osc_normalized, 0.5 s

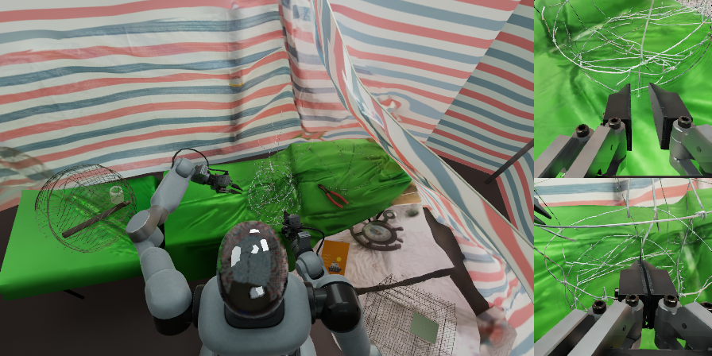R 449 -130 124, 91 23 -36, 21 -97 -8, 3. L 585 69 83, -9 -83 -55, -95 24 -21, 17. Camera -160 -10 1351, 54 -3 -84, -3 -100 2

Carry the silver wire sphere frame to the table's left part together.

[0.000, 0.000, 0.000, 0.000, 0.000, 0.000, 1.00, -0.119, -0.020, 0.222, -0.425, -0.194, 0.156, 0.64]
